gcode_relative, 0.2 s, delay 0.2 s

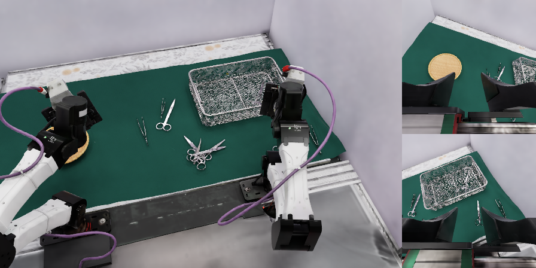R 181 -359 190, 88 -30 -38, -35 -93 -9, 61. L 251 236 217, 94 11 -33, 19 -95 23, 70. Camera -510 49 1008, 60 -14 -78, -23 -97 0

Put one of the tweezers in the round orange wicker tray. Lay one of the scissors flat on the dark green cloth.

T1 G91 G1 X-4.4 Y-6.1 Z-16.8 A0.9 B4.9 C-0.3 S43.6
T2 G91 G1 X6.0 Y-14.9 Z-14.6 A0.9 B4.7 C-1.2 S56.5
